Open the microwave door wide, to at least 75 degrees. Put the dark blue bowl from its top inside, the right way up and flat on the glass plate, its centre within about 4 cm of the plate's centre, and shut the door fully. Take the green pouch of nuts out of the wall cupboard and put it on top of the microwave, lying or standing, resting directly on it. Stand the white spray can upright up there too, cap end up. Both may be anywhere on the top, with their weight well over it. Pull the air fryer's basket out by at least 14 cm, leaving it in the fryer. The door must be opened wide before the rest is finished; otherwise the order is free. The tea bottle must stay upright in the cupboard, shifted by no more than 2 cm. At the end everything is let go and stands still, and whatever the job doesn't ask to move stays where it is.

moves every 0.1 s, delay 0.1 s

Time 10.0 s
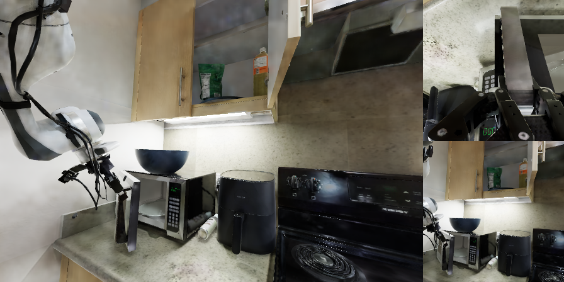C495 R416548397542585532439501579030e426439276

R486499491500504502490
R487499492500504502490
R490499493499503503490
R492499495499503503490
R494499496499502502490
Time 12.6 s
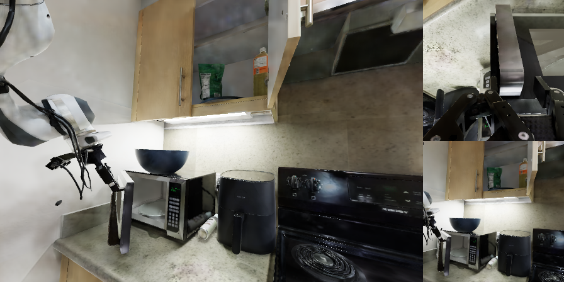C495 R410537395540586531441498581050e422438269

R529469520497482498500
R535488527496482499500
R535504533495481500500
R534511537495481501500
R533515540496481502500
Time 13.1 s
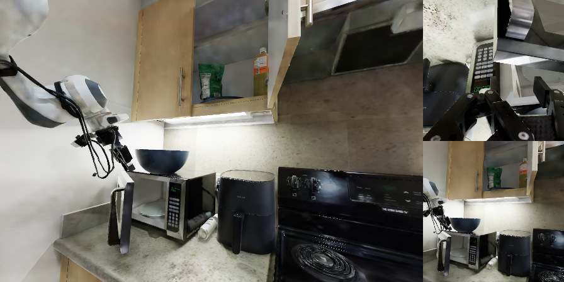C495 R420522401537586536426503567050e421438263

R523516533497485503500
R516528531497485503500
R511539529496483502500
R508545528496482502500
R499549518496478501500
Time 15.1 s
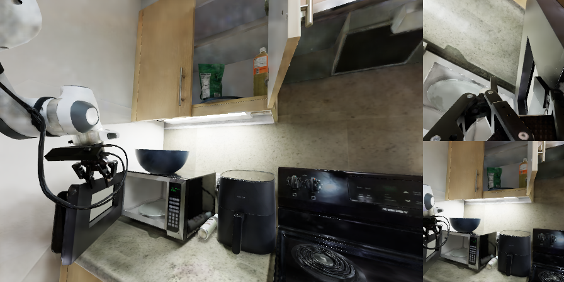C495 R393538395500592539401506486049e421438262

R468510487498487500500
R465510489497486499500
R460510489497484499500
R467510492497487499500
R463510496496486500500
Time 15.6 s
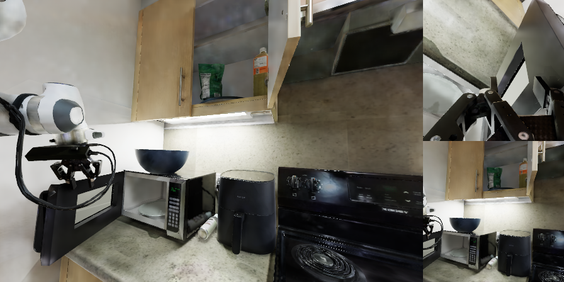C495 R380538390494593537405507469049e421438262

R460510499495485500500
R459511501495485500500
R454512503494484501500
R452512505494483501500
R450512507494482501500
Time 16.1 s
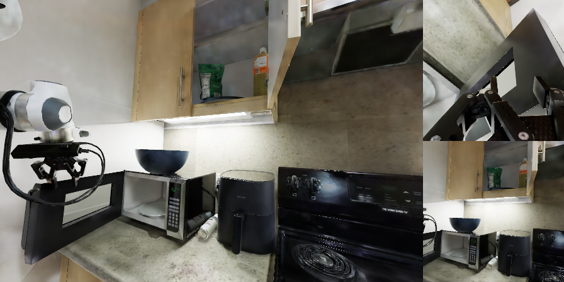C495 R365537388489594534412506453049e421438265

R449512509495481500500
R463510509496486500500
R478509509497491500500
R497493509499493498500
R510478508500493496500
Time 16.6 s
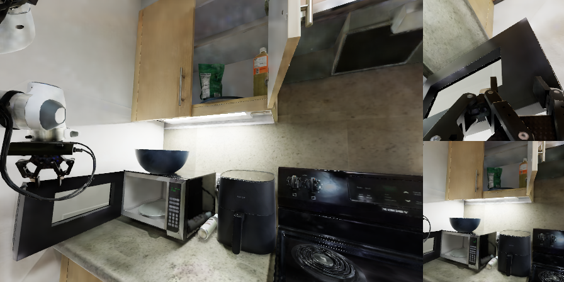C495 R351537389482594528421503439049e421439273

R521458506502492495500
R529443505503491494500
R526456502502494495500
R519475500501496496500
R511496499
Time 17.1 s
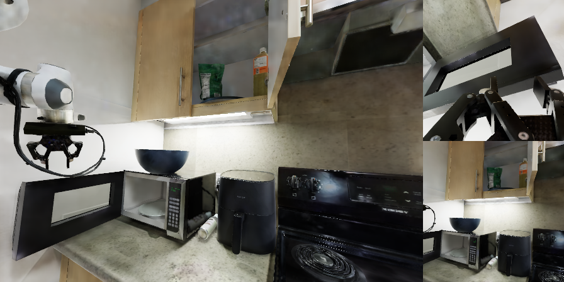C495 R356518391484594530427509432049e421438267

R508508500
R507512502
R507512502
R506511503
R504508503
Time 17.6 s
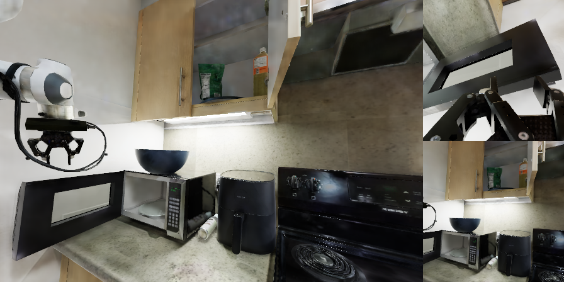C495 R358519391485595528428509432049e421438266

R501504502
hold
R499498501
R499498501
R499498501
R499498501
R499498501
R499498501
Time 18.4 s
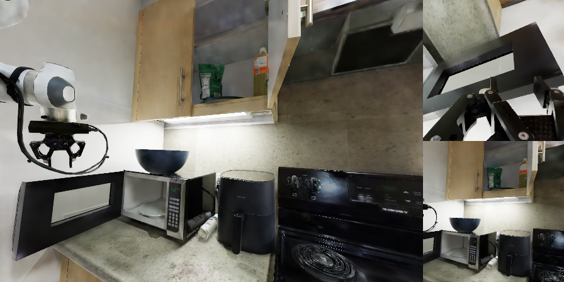C495 R358521391485595527428508431049e421438267

R499498501
hold
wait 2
R513493504501498499500
R525486509502496498500
R535481513503495497500
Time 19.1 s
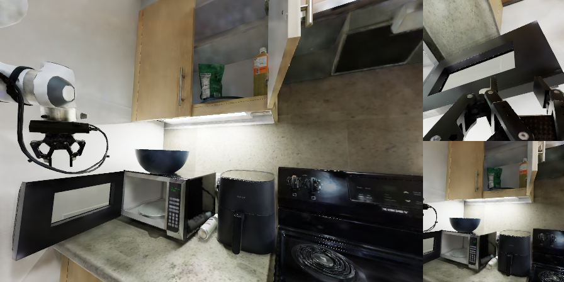C495 R360519392485595529429510430049e421438266

R542478514502494497500
R544478513502494497500
R542479511500493497500
R540479509500493497500
R539478509499493498500
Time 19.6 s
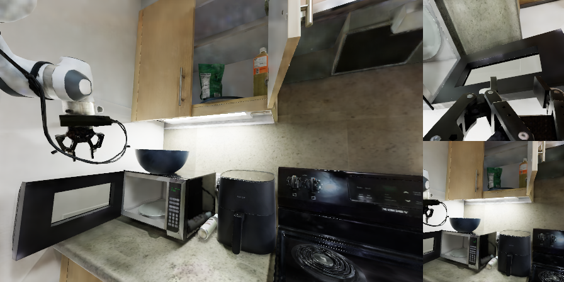C495 R374512399488593534435519426049e422438264

R537479508499493498500
R538479509499493499500
R538479509500493499500
R537480509500493499500
R538480510499493499500
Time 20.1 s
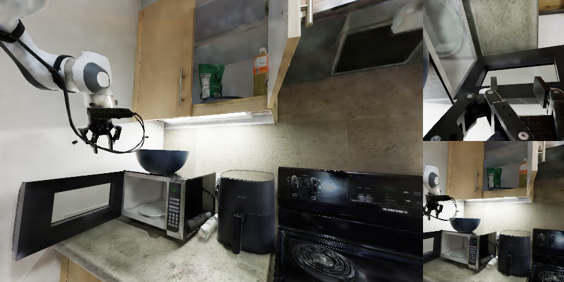C495 R389504404490593537443525422049e424437263

R537480511499492499500
R536480512499493499500
R534483519499493500500
R531487524499493500500
R527492528499494501500
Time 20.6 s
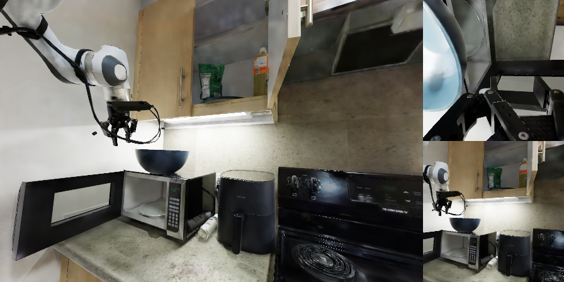C495 R404495409492592539451531419049e425437264

R518497524498495501500
R514501524497496502500
R510503523497497501500
R510503522497498501500
R510503520497498501500
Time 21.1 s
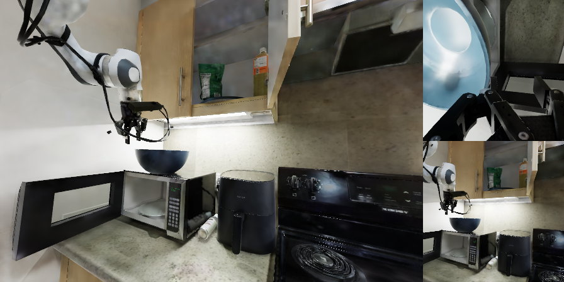C495 R411493417491591540455532417049e428438271

R510503517497498500500
R509502515497498500500
R508502513497499500500
R508502512497499500500
R508503512497499500500
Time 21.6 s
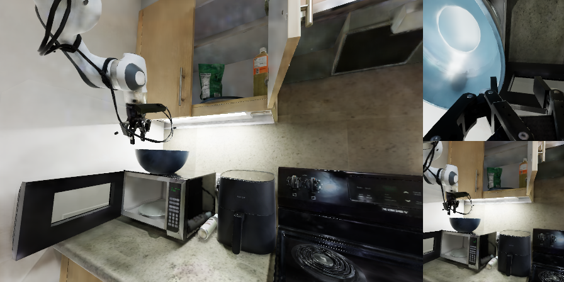C495 R413493422491591540456533416049e430439276

R508503511497499500500
R507504508497499501500
R506504506497499501500
R505504503497499501500
R504503502
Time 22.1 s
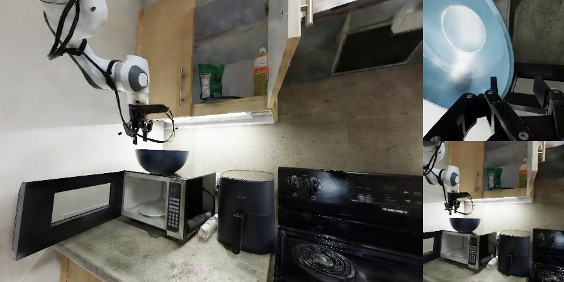C495 R414493425491591540456533416049e431440279

R503503501
R503503501
R503503502
R502502502
R500501502
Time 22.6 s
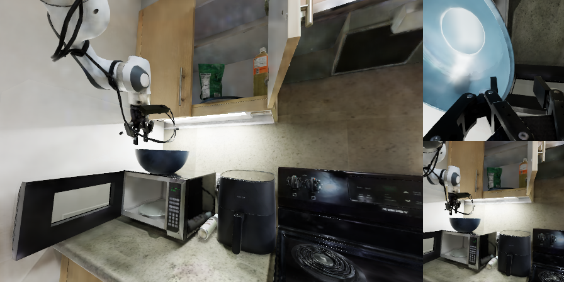C495 R415494425490592538457531415049e431440280

hold
R498499500
R498499499
R498499498
R498500498
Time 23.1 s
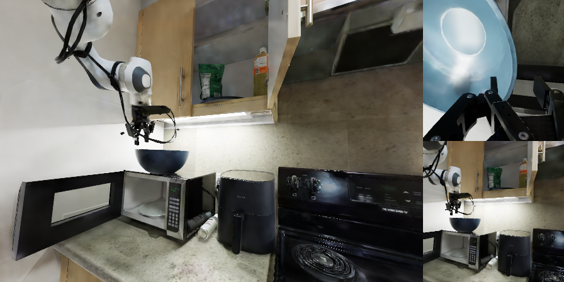C495 R415494426490592538457530415049e432440281

R498500498
R498500498
R498500498
R498500498
R498510501
R498519503
R499525504
R499524506
R499522509
R499518510
R499515510
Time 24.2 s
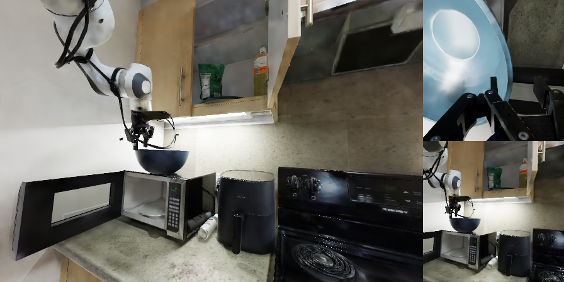C495 R415501426489593536457528414049e432441282

R499513510503501499500
R499512509503501499500
R500512509503501499500
R500513509503501498500
R501511508503501498500
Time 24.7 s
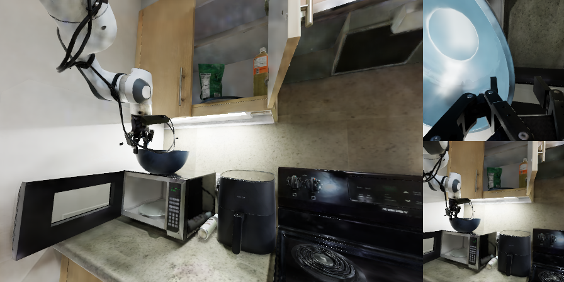C495 R414504427488593536457528414049e432441284

R501508507502501498500
R502505507502501498500
R502504506503501498500
R502503506503501498500
R502503506503501498500
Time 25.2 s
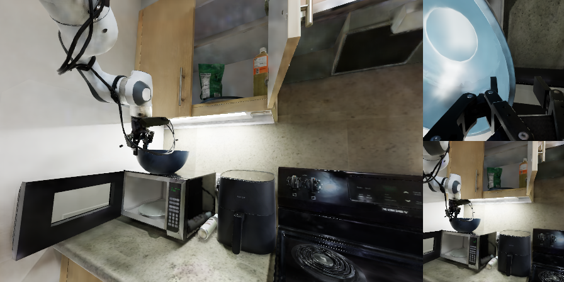C495 R414506428488592536457528414049e432442284

R502504505
R501503503
R501502502
hold
hold
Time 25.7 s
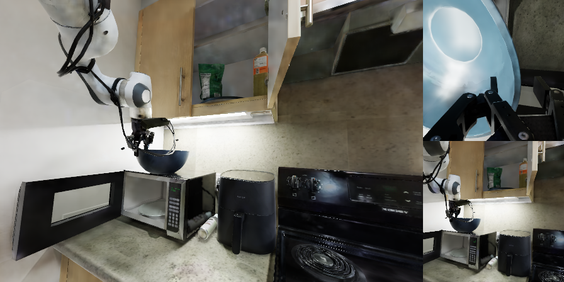C495 R414507430490592538457531415049e433442285

hold
hold
R500499499500500500460
R500499499500500500460
R500499499500500500460
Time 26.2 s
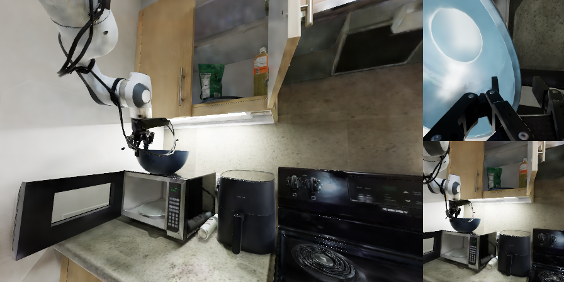C495 R414507430490592538456531415042e433442285

R500499499500500500462
R500499499500500500472
R500499499500500500481
R500500499499500500491
R500499499499500500494
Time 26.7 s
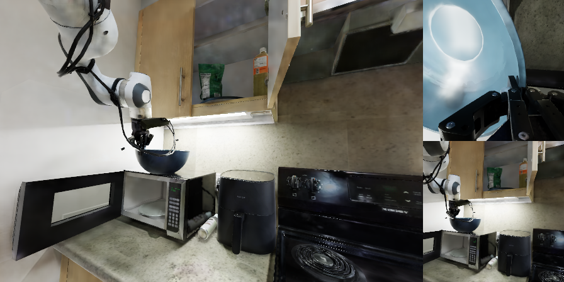C495 R414507430490592538456531415006e432442285

R500499499499500500494
R500499499499500500494
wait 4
R498485496
R496472493
R487470483501500500494
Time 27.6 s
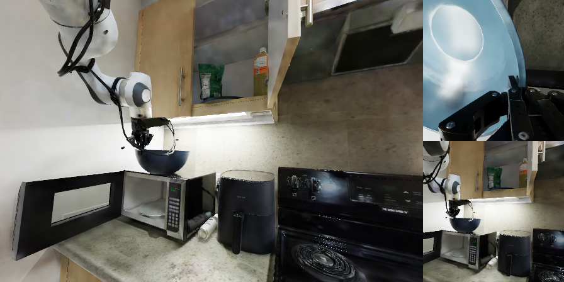C495 R414506429490592537456529415005e432442284

R478472475
R473479468
R470487462
R470494458502500500494
R470497455
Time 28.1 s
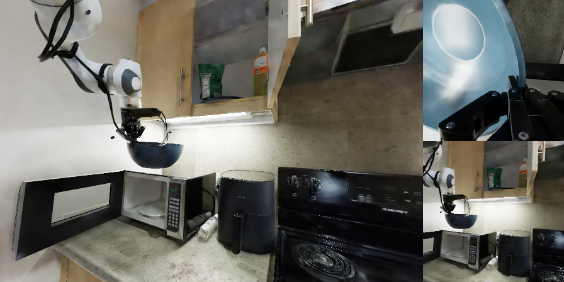C495 R406498421491592537457530415005e429440277

R480498466
R481501467503500501494
R481504466503501502494
R477508464504501502494
R476514463504501502494
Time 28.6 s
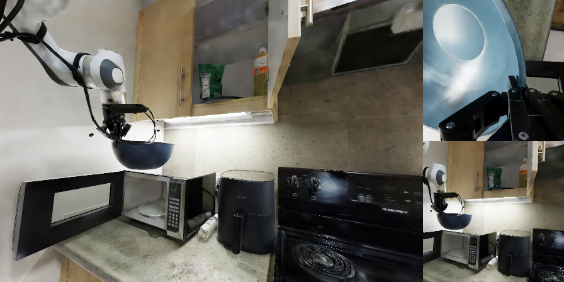C495 R395500407492593535458529414005e425438265

R476519463505500502494
R479522463505501502494
R483528466505501501494
R487531469505501501494
R488534471505501502494
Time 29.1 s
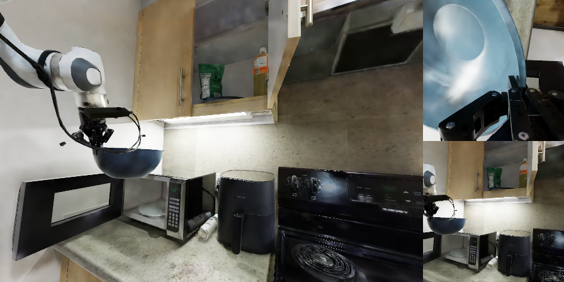C495 R386510393492593535458529414005e422437255

R491537476505501502494
R493539480505501502494
R494540482505501502494
R495542488505501502494
R497543492505501502494
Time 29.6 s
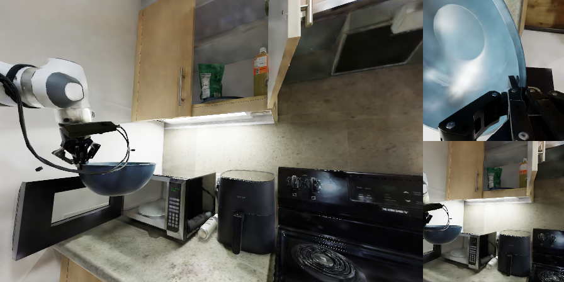C495 R382524386492593536458530414005e420438251

R498541496504501502494
R499531500504501503494
R500526504504501503494
R500522507504501502494
R500520507504501502494
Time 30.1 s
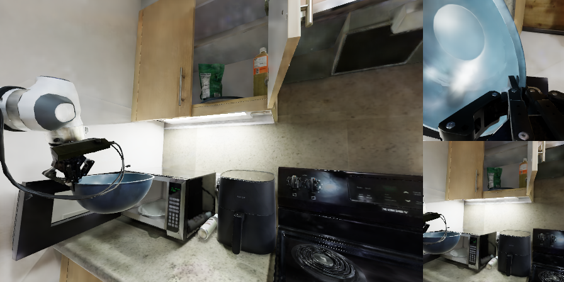C495 R381538382492593536458530414005e420438253

R501518507504500501494
R503515508504500501494
R504512508504500500494
R505510508504501500494
R505508508504501500494
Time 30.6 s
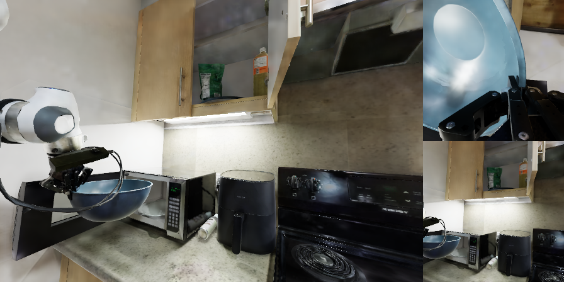C495 R380545382491593536458529414005e420438257

R504508507504501500494
R504508507504500500494
R504505507504500500494
R504503507504500501494
R505500507505501501494
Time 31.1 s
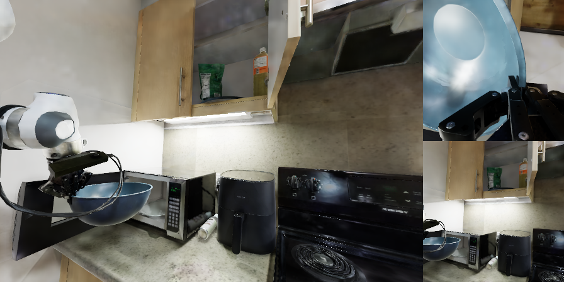C495 R380548382491593536457529414005e421438260

R505499507505501500494
R505499507504501500494
R505498506504500500494
R505499505503500500494
R503499503
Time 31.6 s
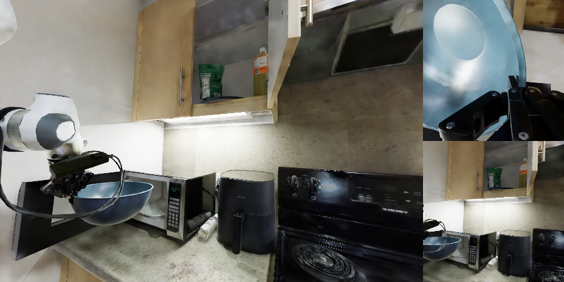C495 R380548384491592538457531415005e420438260

R502500501
hold
hold
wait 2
R498510510
R496521521
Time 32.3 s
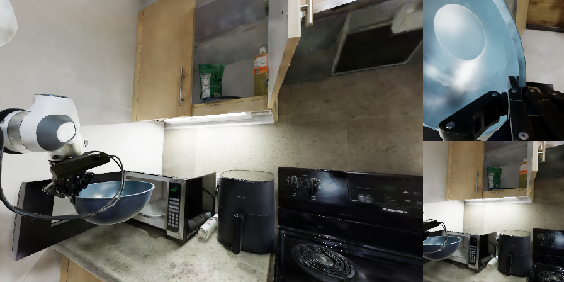C495 R381548384491591539457532416005e421438261

R494524523
R496522534499501503494
R499515544498501504494
R501508544498502504494
R502505548498502504494
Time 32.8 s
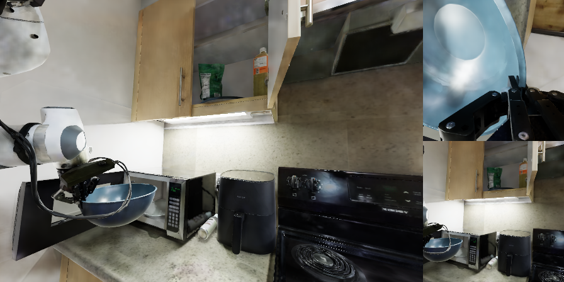C495 R383555392493591541459535415005e424439272

R504504550498502503494
R504504543498502502494
R507505545497502502494
R509505546497502501494
R509505542497502501494
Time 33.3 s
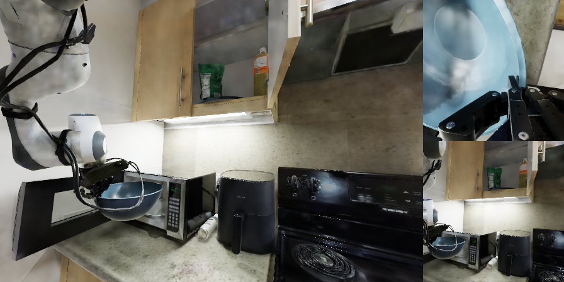C495 R385555407490590542459535416005e430442286

R511505544497502501494
R512506546497502500494
R511506541497502500494
R513506543497501500494
R515507544496501499494
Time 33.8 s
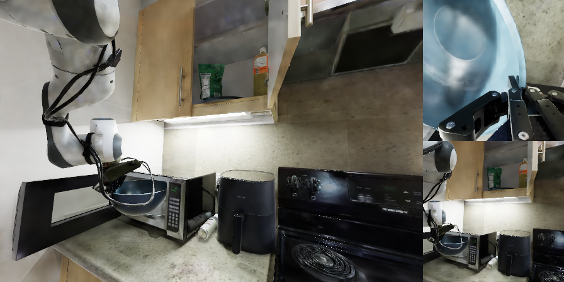C495 R391555423490590542456534417005e436448298

R513507539497500499494
R515507542497499499494
R515508542497499499494
R514508539497499499494
R513510536497499499494
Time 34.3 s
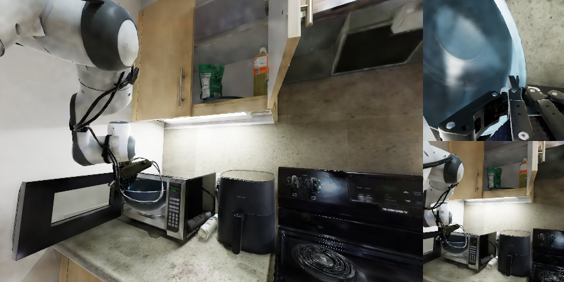C495 R397555435490590542455534417005e439453305

R510512531497499498494
R508513527497498498494
R505513522497498498494
R503512518497499498494
R501513513497499498494
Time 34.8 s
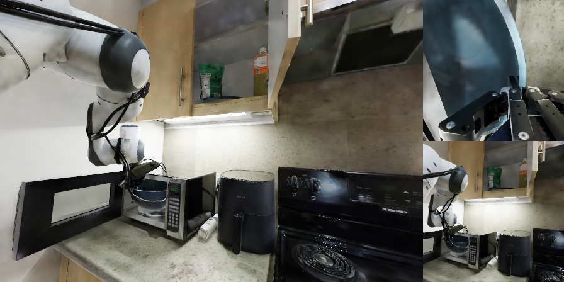C495 R402557444489590542455533417005e442459312

R499514509497499498494
R498515506497499498494
R498516505497499497494
R498516505497499497494
R498513504498499498494
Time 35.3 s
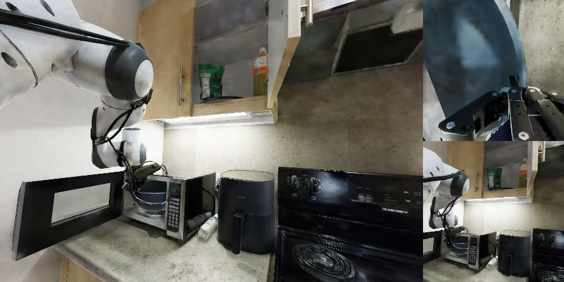C495 R402560446489591541455533417005e443462314

R498510504498499498494
R498507504
R498506504
R498506504
R498506504
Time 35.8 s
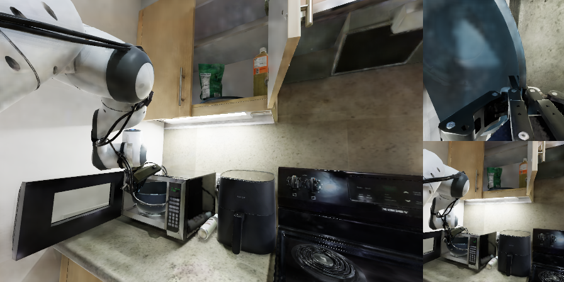C495 R402561447489591541456532416005e443462315

R498506503
R498505502
R499502501
hold
R501502499
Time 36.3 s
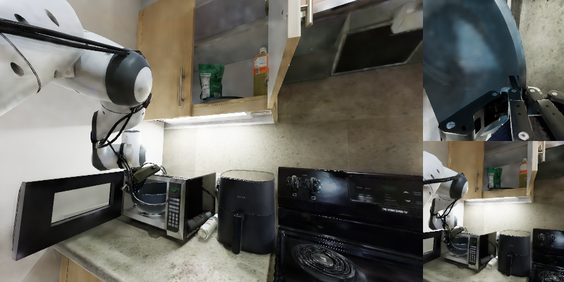C495 R401562448491591540457532416005e441463316

R501502498
R501502498
R501502498
R501502498
R501502498
R501502498
R501501498
R501501498500500500519
R501501498500501500519
R502499498504502493518
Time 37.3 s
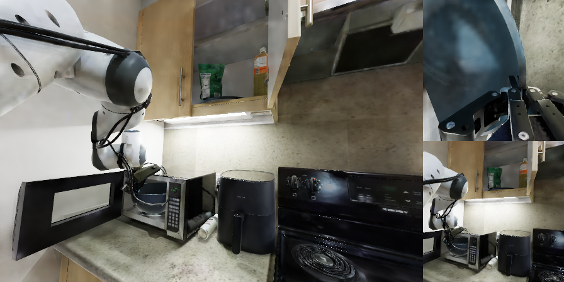C495 R402562448491591540457532416015e440464317

R503496497508504487509
R502492499513506482500
R501487499516508480500
R503485502517509480500
R507485506518510481500
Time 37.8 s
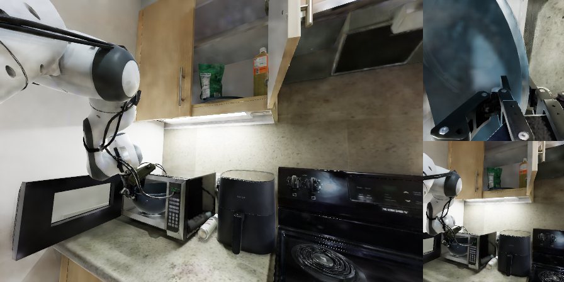C495 R404564450511586549462549422024e433463316

R510488510517510483500
R513490513516510485500
R511490514513508488500
R508491516511506492500
R505494516509505495500
